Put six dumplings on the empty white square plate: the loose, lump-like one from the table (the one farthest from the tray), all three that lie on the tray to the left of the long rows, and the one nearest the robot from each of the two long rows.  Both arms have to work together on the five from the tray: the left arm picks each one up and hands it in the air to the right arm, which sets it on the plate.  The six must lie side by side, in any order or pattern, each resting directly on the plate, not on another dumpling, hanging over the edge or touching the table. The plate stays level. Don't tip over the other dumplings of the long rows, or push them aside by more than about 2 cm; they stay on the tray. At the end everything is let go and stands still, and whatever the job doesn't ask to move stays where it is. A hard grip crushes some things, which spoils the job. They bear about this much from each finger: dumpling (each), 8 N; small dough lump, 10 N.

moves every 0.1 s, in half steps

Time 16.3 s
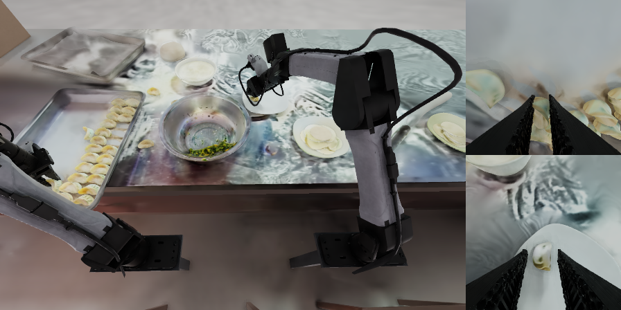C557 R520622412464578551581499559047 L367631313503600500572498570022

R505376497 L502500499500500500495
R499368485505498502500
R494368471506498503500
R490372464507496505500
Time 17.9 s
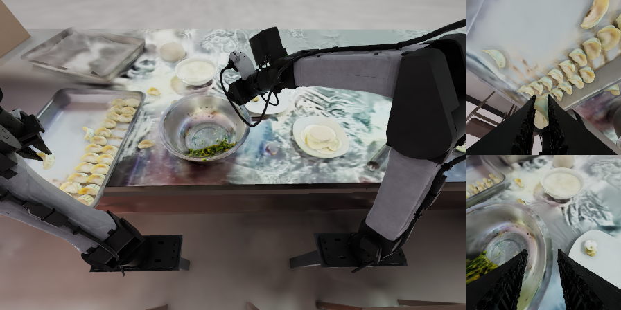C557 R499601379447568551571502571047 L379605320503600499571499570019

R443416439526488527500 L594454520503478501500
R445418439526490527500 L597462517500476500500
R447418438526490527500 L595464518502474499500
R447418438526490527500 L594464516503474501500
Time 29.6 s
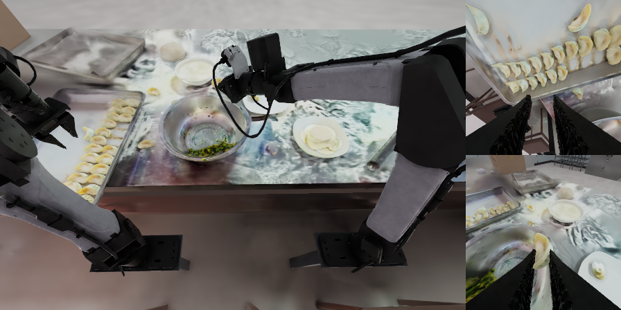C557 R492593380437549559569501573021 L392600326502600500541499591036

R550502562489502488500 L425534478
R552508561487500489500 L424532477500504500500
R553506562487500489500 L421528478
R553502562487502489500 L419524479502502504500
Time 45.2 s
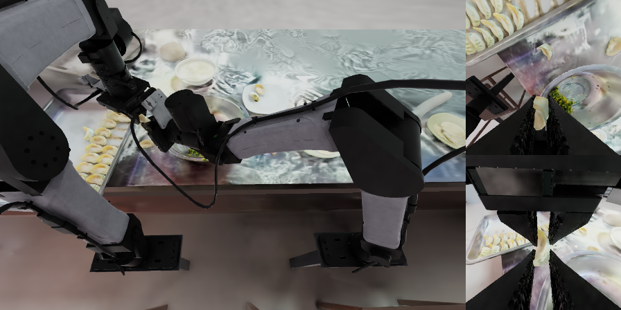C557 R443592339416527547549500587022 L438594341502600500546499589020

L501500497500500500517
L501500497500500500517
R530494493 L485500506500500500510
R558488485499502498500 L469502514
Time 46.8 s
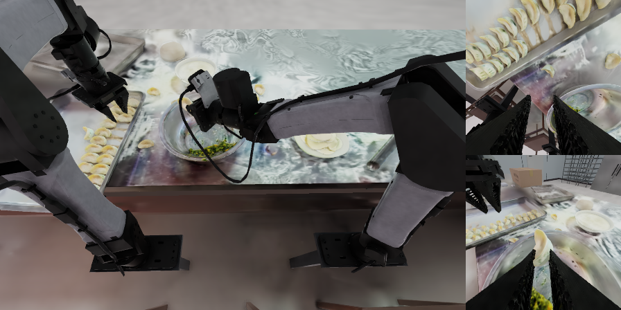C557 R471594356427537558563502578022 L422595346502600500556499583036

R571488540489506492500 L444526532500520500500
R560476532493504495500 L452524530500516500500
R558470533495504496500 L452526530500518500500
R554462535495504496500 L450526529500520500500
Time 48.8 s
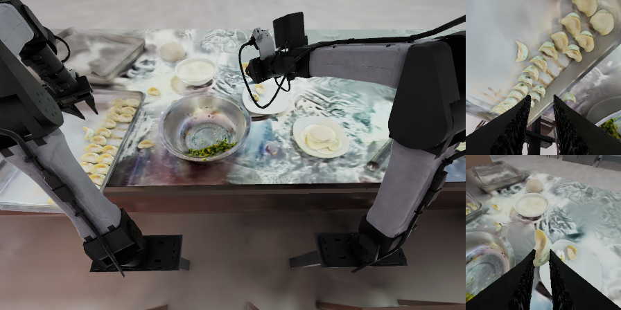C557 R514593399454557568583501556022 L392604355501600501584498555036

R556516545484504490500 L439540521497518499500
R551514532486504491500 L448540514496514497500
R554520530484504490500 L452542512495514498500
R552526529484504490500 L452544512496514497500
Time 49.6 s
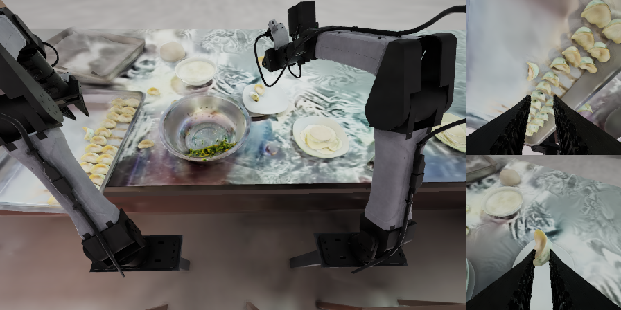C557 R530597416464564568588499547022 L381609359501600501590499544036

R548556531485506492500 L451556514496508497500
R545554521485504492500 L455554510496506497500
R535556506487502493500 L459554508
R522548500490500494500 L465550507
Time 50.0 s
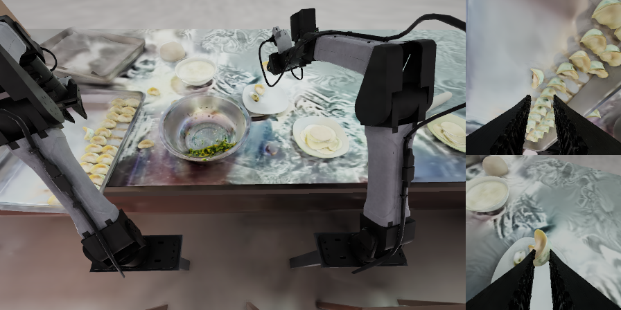C557 R536605421468568567590499544022 L377614360501600500591499541036

R514542497494500497500 L465548511
R512546498494500497500 L466548513
R513546500494500497500 L468546512
R517546498494500497500 L471542509
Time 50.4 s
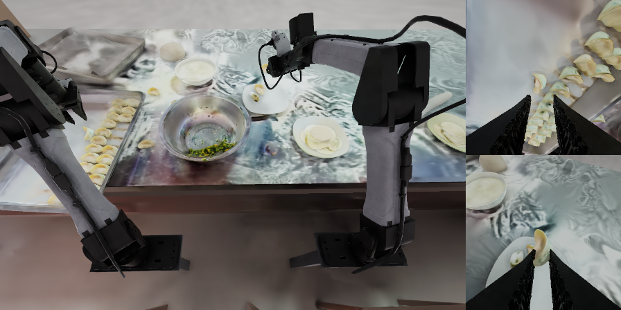C557 R536608422469568566590499544022 L375616361501600500591499540036

R518546495494502497500 L472540508
R516542496494502497500 L472540508
R515542494494502497500 L472542508
R516544496494502497500 L472544508
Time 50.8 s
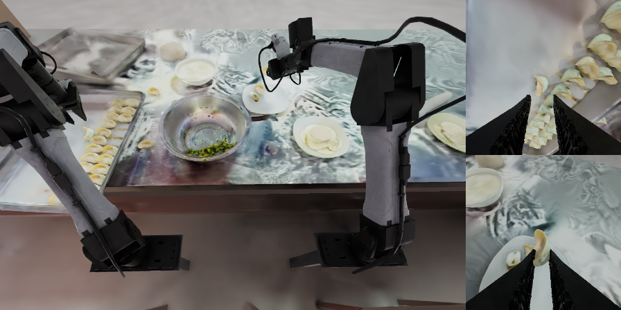C557 R536611423469568566590499544022 L374617361501600500592499540036

R515538494494502497500 L474542507
R516534492494502497500 L476538506
R516530492494500497500 L478534505
R515528490494500497500 L480532504
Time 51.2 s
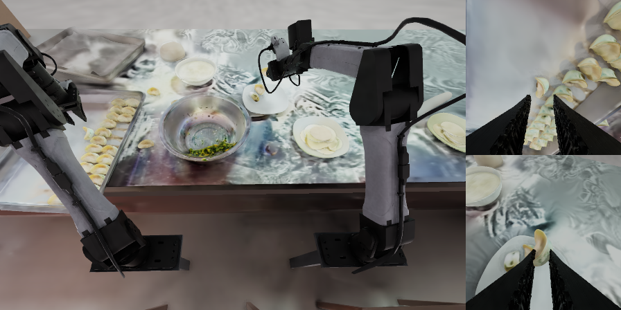C557 R536612423469568566590498544022 L373618361501600500592499540036

R515528490494500497500 L480534504
R515528490494500497500 L480532504
R511524490494500497500 L483530502
R508514494 L491522500
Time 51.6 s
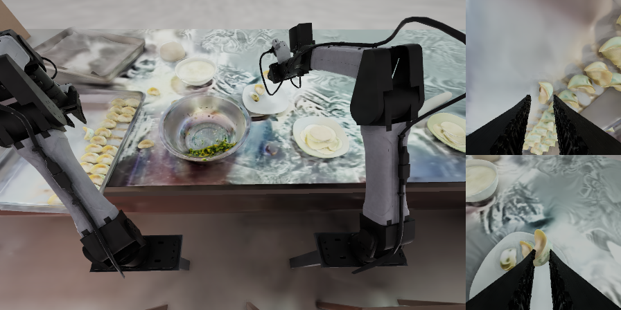C557 R538614422470570565590498543022 L371622361502600499591499541036

R503508496 L497508504
R500506496 L500498504
R500506496 L502496504
R500506496
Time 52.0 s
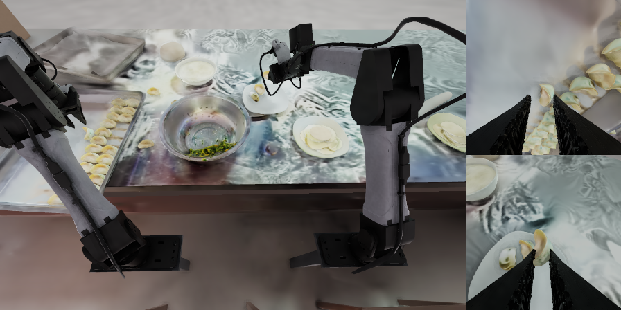C557 R538615422470570565590498544022 L370622362502600500591499541036

R501504497
hold
hold
hold
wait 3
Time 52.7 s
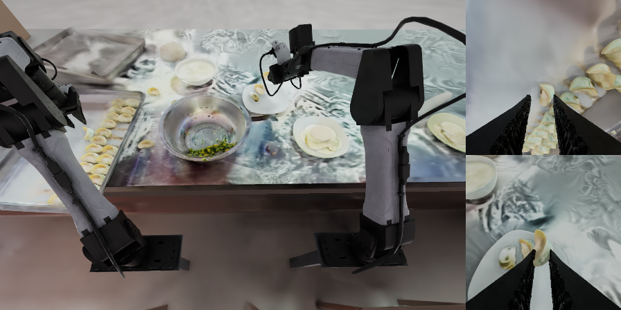C557 R538615422470570564590498544022 L370622362502600500591499541036

hold
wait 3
R504504498501514502500 L510506502497502499500
R509514495501526502500 L520510503
R508528494501526502500 L517524502
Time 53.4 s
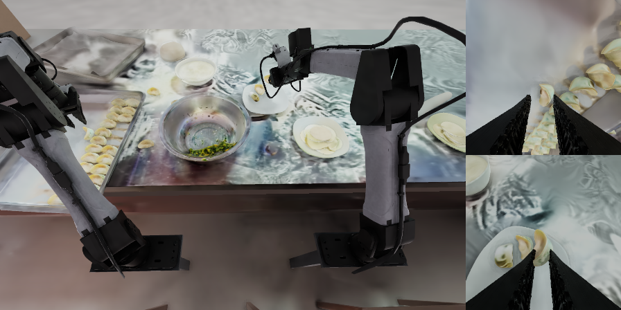C557 R540620420474573563592499539022 L371622362502600500591498541036

R505520502505520502500 L514536501
R495502512511512503500 L512538501
R487496514514508504500 L506532503
R485500510511506503500 L504526503
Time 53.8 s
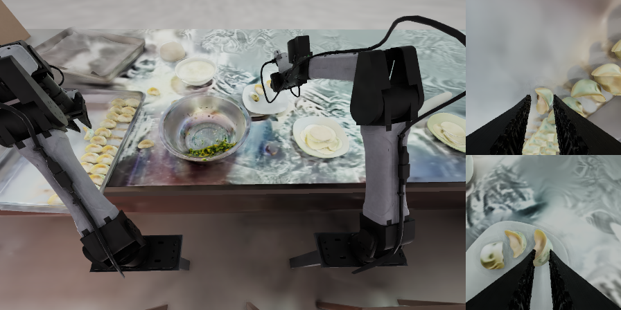C557 R543624420478573565594498534022 L372627362503600499592498540036

R485508506508504503500 L505522504
R483508507508504503500 L505522502
R485512506506504503500 L506524499
R484516504506504503500 L506524499
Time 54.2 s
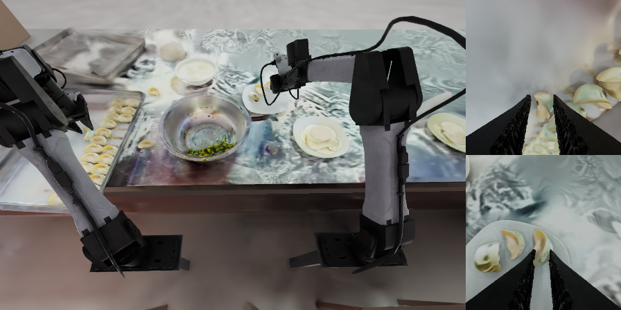C557 R543626420479572566595498532022 L372630362502600499592498540036

R484510504506502503500 L506518499
R484502504505502502500 L505512502
R484498504 L508512498
R483496502 L507510496
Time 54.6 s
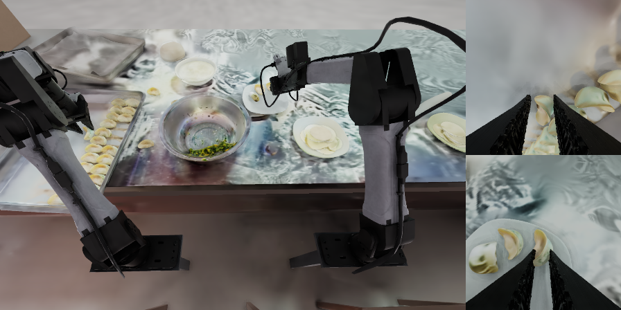C557 R543627420479572566595498532022 L371631362502600500592498540036

R483496502 L509510495
R483496502 L509510495
R486496503 L507508496
R489498501 L504502500
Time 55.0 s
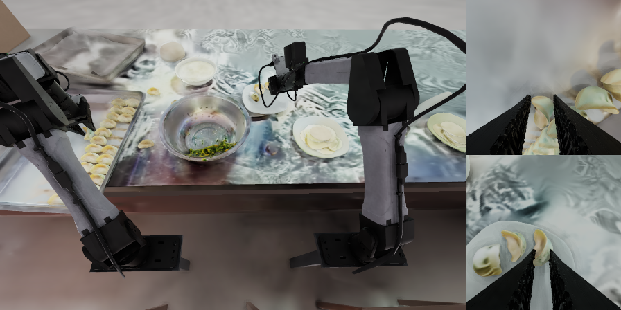C557 R541626421479571567595498532022 L372632362503600499592498540036

hold
hold
R504502500
R504500500
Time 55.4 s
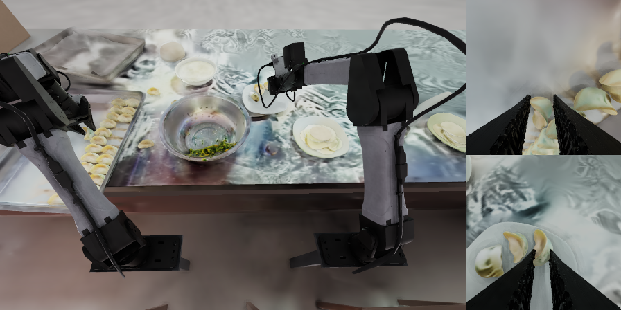C557 R540626421479570568595498532022 L373632362503600499592498540036

hold
hold
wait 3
R503500501500500500521 L499500498497500499495
R503500501500500500521 L499502498499500498495
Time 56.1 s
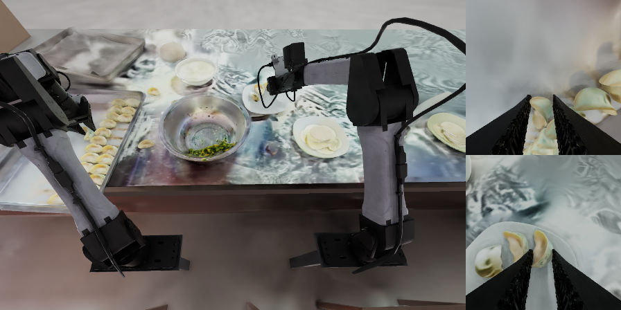C557 R540627421479570568595498532036 L373632362503600499591498540033

R500500500500500500512 L499502498499500498495
L500502500499500498495
R500470500 L499502498497500499495
R500440500 L499502498497500499495
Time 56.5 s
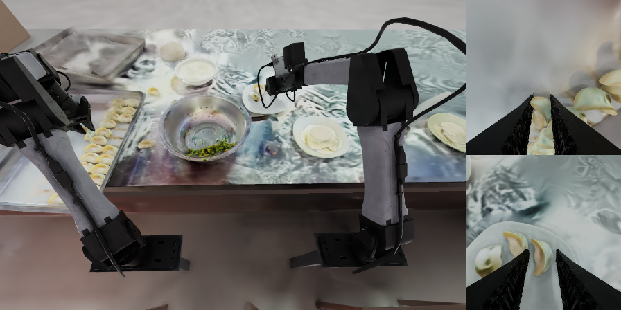C557 R540627420479571567595498532042 L373632362503600499591498540026

R500410500 L499502498497500499495
R497406504 L500502500499500498495
R497376506506500503500 L501502497497500499495
R497360504508500503500 L503504496
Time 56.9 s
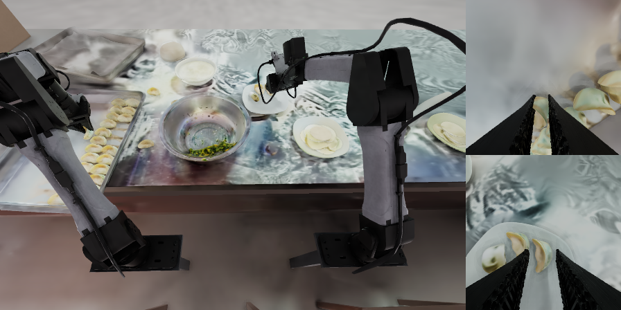C557 R540624420480573565595499532042 L372632362503600499591498540020

R498338501508500503500 L503504496
R496350502511500503500
R499374498511500503500
R485392476509496504500
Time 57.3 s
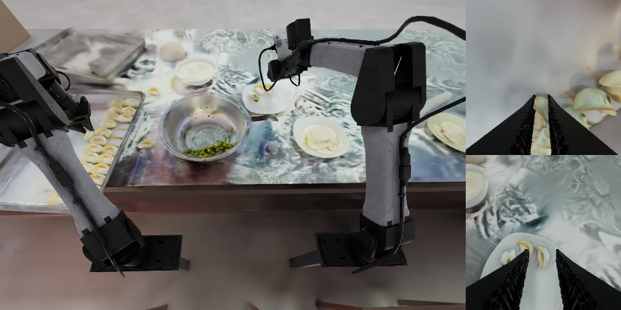C557 R540612421479572566595499532042 L372632362503600499591498540019

R470396459509492504500
R459382447511488508500
R439390431514484509500 L499476498504500503500
R428406423515480510500 L500452500508500503500
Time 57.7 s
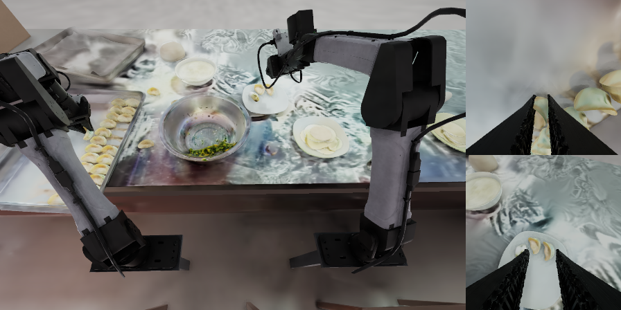C557 R536604414476571567594498535042 L373632362503600498591498540019

R424426420515480512500 L500430500512500505500
R441434448515484512500 L500428500512500505500
R441430452517484516500 L500406500515500508500
R436422452521484518500 L499386503521500509500
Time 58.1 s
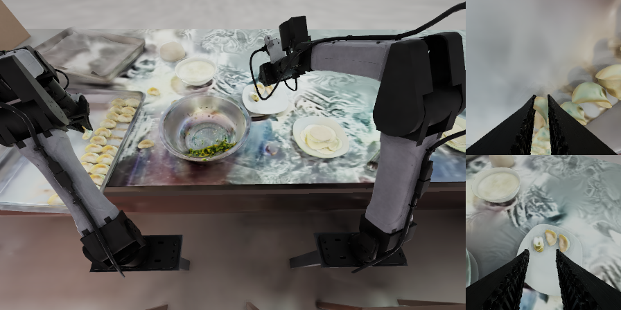C557 R528604404471570566591499541042 L373629361503600498591498540019

R426420437522480520500 L499372503523500510500
R432418452521482518500 L499388503521500509500
R429416451522480520500 L511396499520496508500
R432420448522482520500 L523400497519494506500
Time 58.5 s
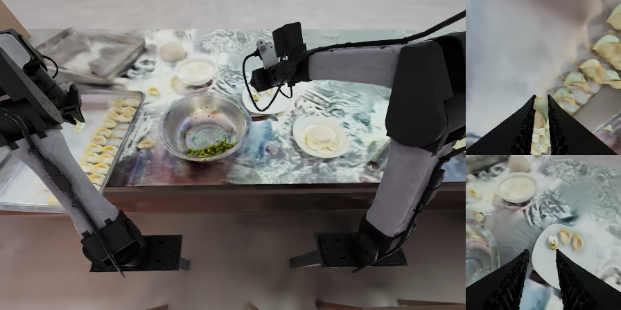C557 R520602396464566566588500547042 L373619361499600503591499541019

R426426433520480521500 L531392495519490506500
R435426449519482519500 L531406495518492504500
R433422449519482519500 L545420492515488503500
R435422446520482521500 L560436484512486501500
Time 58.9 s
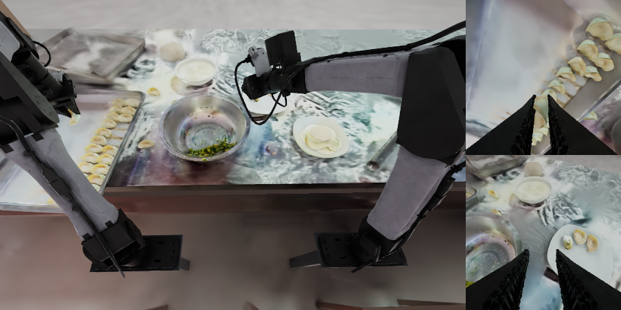C557 R512601388458562566585501553042 L377609360497600507589499545019

R428426432520480521500 L570442479509482500500
R437428445519482519500 L551442489510484502500
R436424448519482519500 L550444487511482503500
R438424447519482519500 L554452483510478502500
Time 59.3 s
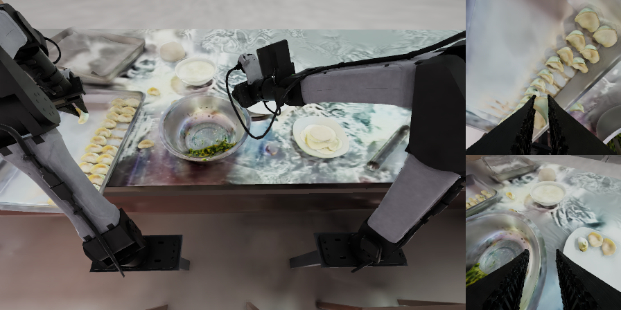C557 R504600379450558565580502560043 L386606358499600505586498552019

R432428432519480519500 L568456475507476501500
R443428444516484518500 L551456485511482503500
R444428446519484519500 L551456485509480504500
R444428446520486521500 L552458479508478503500
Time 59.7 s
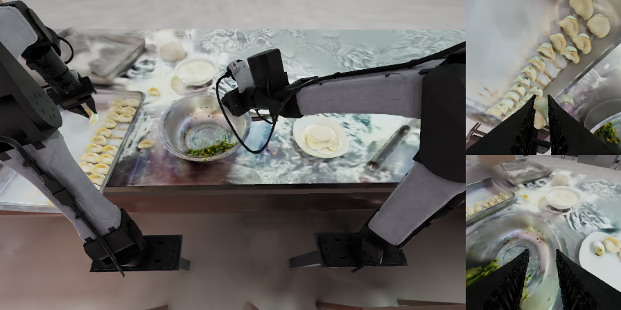C557 R495599370443554562575503566043 L396604355499600504581498559019

R435430432520482521500 L564460475505476502500
R445430447516486518500 L551462480508480503500
R447426451517486520500 L551462477508478503500
R448426448517488520500 L553464472505476502500
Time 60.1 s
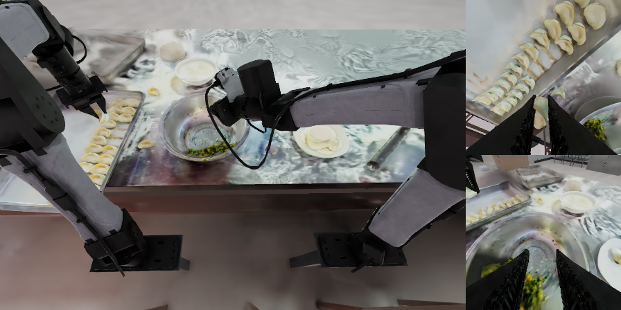C557 R487598361436550559569503573043 L404602353500600503575498566019

R440428434520486521500 L565464468505474502500
R451430445516488518500 L550464476505480502500
R452428448517490520500 L551464473505480502500
R454426452517490520500 L552466470505476502500
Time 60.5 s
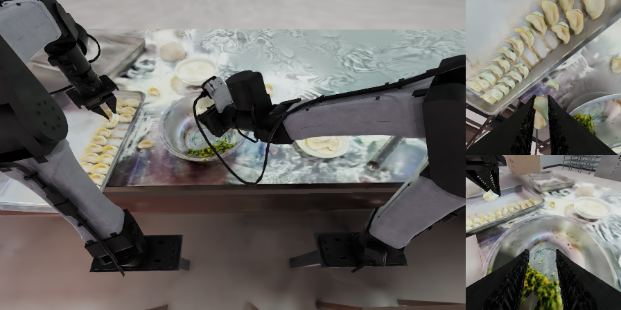C557 R478597352430545555563503578043 L413601350500600501569499573019

R446428440518488522500 L565468464504474500500
R452432448517488520500 L552470470504480500500
R452432448517490520500 L549468469504478500500
R452436451516490518500 L553472468504476498500
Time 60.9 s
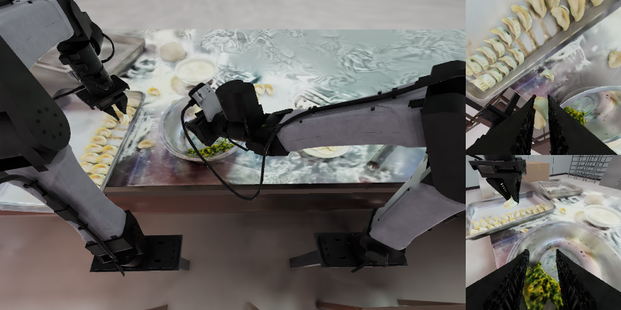C557 R471595343424540552557502582043 L422599348500600500562500578019

R442440438516488518500 L566472463504474498500
R453448450514490518500 L553472468504480498500
R445460468513492516500 L553470468504478498500
R433472483510494515500 L558474465503474496500
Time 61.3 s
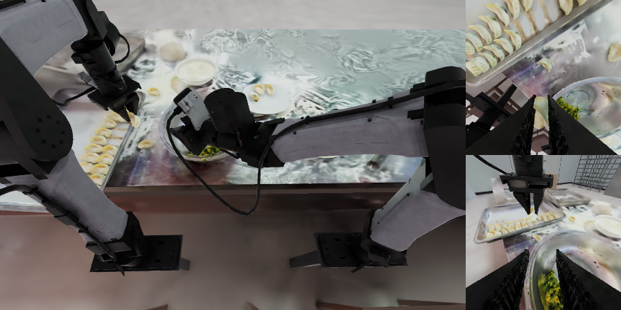C557 R463592335419533549552501586043 L430597345500600498555501584019

R418482486510492511500 L568474462503474496500
R428468488509492513500 L554474465504480495500
R438454503510496515500 L529476473504484495500
R446450517510500515500 L511482478505488497500
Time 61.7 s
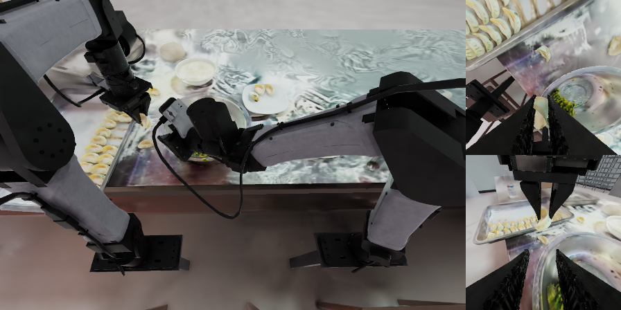C557 R454595334418533546549500587043 L438596343500600498548502588019

R446456522509500513500 L506486481505492497500
R453466518507500510500 L505486484505496497500
R459468512507498510500 L505484484507498496500
R463466511506498508500 L506484486507498496500
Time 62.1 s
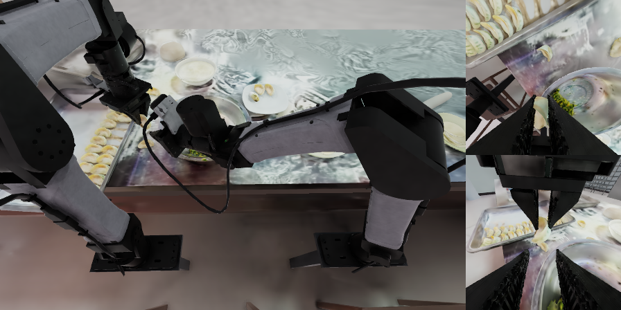C557 R449596337417531547549500587043 L438596341500600497546502589019

R466466509506498508500 L505484488507500496500
R468466508506498508500 L503488496
R470470507505498506500
R470474507505498506500
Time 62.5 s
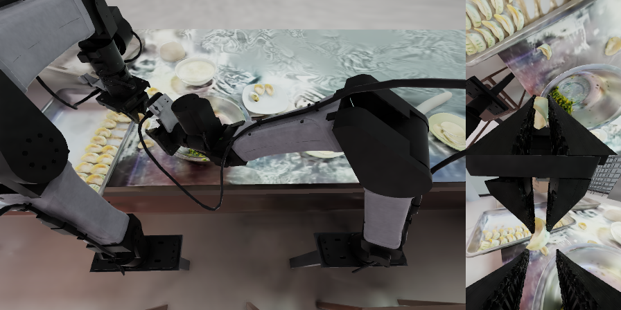C557 R446596338417530547549500587043 L438593340501600501546499589019

R475472504505498506500 L500504500
R481472503505498504500
R485470501505498504500
R485468501505498506500
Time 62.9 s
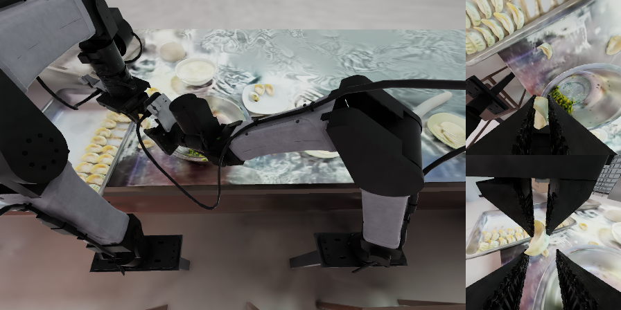C557 R445596339417530547549500587043 L438594340502600500546499589019

R487470500505498504500
R487472500505498504500
R487474498
R492486497
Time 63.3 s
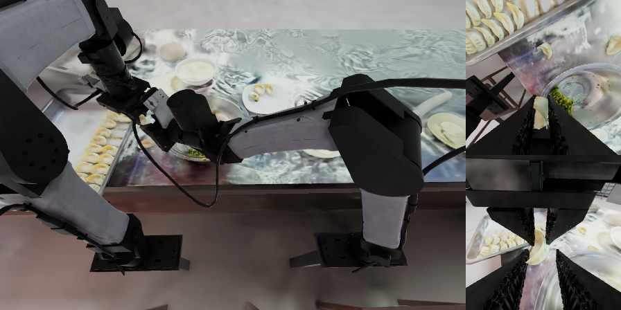C557 R443592339416527547549500587043 L439594340502600500546499589019

R495496496
R497502495
R500504496
hold
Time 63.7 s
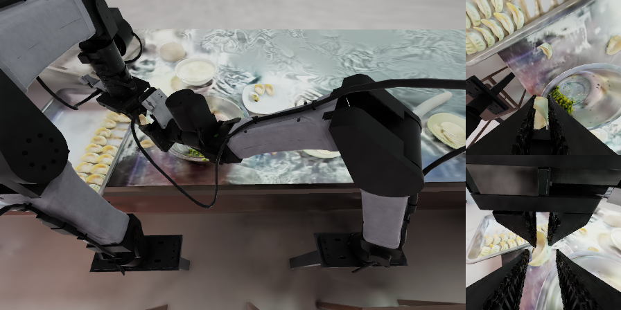C557 R443592339416527547548499587043 L439594340502600500546499589019

hold
hold
R500500500498500501495
R500500500500500500495
R500500500500500500495
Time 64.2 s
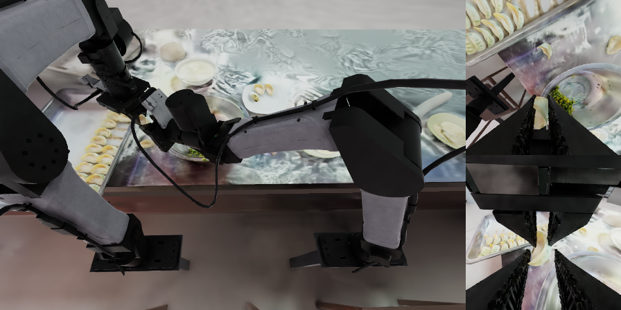C557 R443592339416527547548499587038 L439594340502600500546499589019

R500500500500500500495
R500500500500500500495
R500500500500500500495
R500500500500500500495
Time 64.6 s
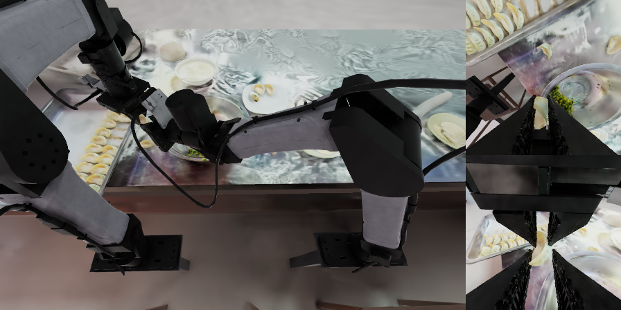C557 R443592339416527547548499587031 L439594340502600500546499589019

R500500500500500500495
R500500500498500501495
R500500500500500500495
R500500500500500500495
